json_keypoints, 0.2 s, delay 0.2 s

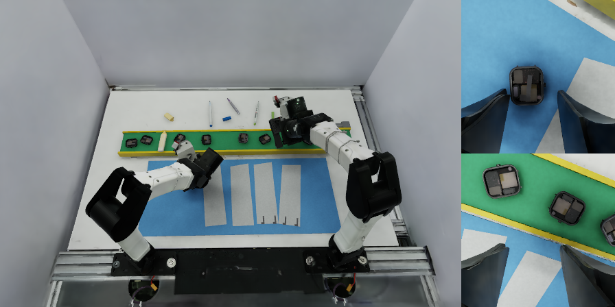R 404 -171 110, 53 17 -83, 31 -95 1, 54. L 292 169 35, 56 33 -76, 50 -87 0, 54. Camera -162 26 962, 52 0 -86, -1 -100 -1
{"right": {"points": [340.7, -191.9, 210.1, 392.8, -136.4, 110.3, 416.0, -206.5, 110.7]}, "left": {"points": [224.3, 129.5, 125.7, 310.4, 136.8, 34.7, 273.6, 200.9, 35.0]}}

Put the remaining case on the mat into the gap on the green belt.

{"right": {"points": [340.7, -191.9, 210.2, 392.7, -136.1, 110.4, 416.1, -206.9, 110.8]}, "left": {"points": [225.9, 133.7, 131.1, 316.2, 147.4, 44.8, 277.0, 210.5, 45.7]}}
